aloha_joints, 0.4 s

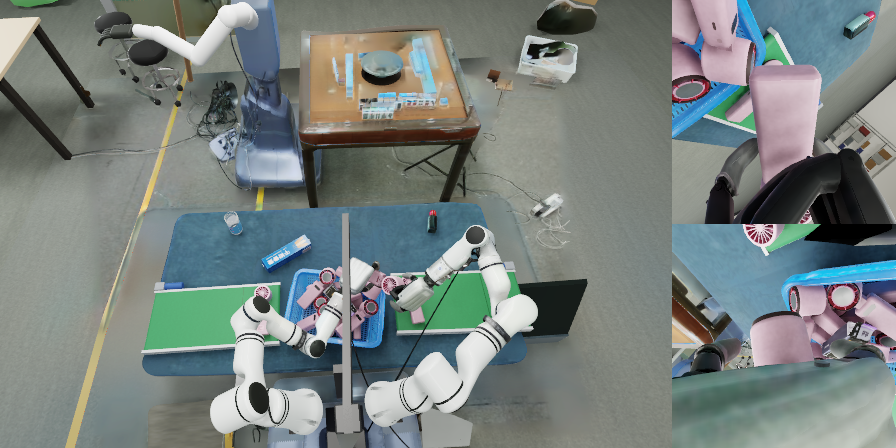R joints 41 -68 83 -62 133 110 -344, 325 -201 281, 59 26 -76, -76 51 -41, 81, tips -1 79 137, -12 146 155, -14 79 84, -31 80 76, -48 86 70. L joints -77 -107 -15 -97 45 85 52, 392 -134 241, 11 -76 -64, 71 -39 58, 45, tips 16 87 129, 34 131 146, 27 79 92, 41 82 81, 57 89 63. Camera -125 12 1394, 54 -3 -84, -8 -100 -2
[-1.351, -1.864, -0.267, -1.694, 0.791, 1.489, 0.909, 0.42, 0.016, 0.087, 0.129, 0.034, 0.131, 0.146, 0.027, 0.079, 0.092, 0.041, 0.082, 0.081, 0.057, 0.089, 0.063, 0.720, -1.195, 1.451, -1.089, 2.315, 1.927, -6.002, 0.76, -0.001, 0.079, 0.137, -0.012, 0.146, 0.155, -0.014, 0.079, 0.084, -0.031, 0.080, 0.076, -0.048, 0.086, 0.070]

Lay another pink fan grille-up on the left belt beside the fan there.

[-1.270, -1.693, -0.311, -1.903, 0.620, 1.437, 0.913, 0.00, 0.016, 0.087, 0.129, 0.034, 0.130, 0.146, 0.027, 0.079, 0.092, 0.041, 0.082, 0.081, 0.057, 0.089, 0.063, 0.640, -1.128, 1.498, -1.167, 2.372, 1.954, -5.977, 0.83, -0.001, 0.079, 0.137, -0.012, 0.146, 0.155, -0.014, 0.079, 0.084, -0.031, 0.080, 0.076, -0.048, 0.086, 0.070]
